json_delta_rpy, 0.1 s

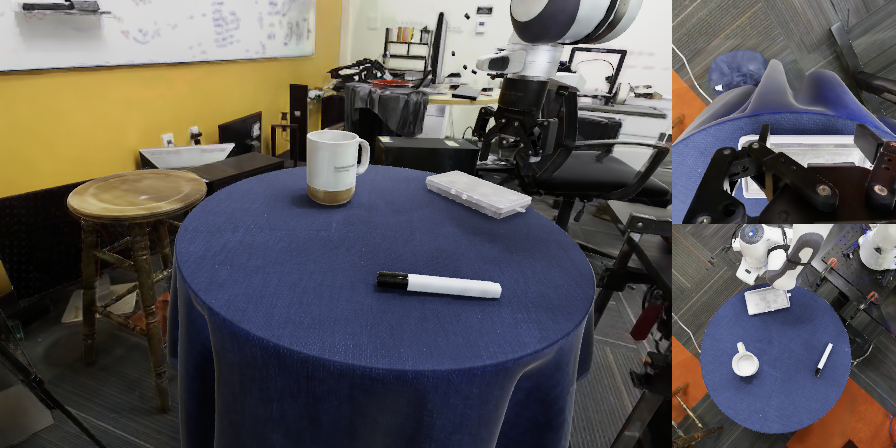R 387 -272 49, 1 0 -100, -81 58 0, 88. Camera 467 502 263, 28 -85 -45, -94 -33 4

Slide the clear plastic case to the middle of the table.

{"arm": {"position": {"x": -0.2, "y": 0.0, "z": -7.2}}}
